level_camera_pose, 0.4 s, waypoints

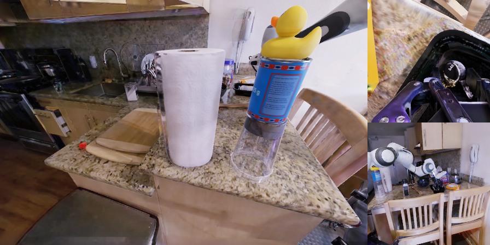R 472 278 811, 23 93 29, 21 24 -95, 41. Camera 303, -1 53 85, 100 2 0
R618570453523593529521524405041

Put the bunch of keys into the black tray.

R616560450523593529521524405041
